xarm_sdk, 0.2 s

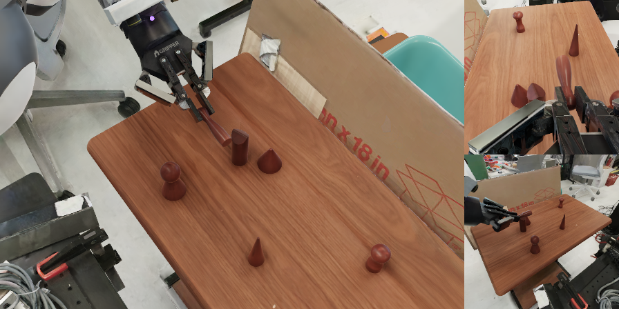R 564 186 115, 5 -86 -51, -100 -2 -7, 17. Camera 326 -242 769, 30 44 -85, 83 -56 0
arm.set_servo_cartesian([564.0, 185.6, 115.5, -172.5, -58.9, -95.4])
arm.set_gripper_position(162)

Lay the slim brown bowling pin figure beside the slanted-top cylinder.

arm.set_servo_cartesian([569.6, 182.6, 51.3, -180.0, -60.1, -89.9])
arm.set_gripper_position(0)
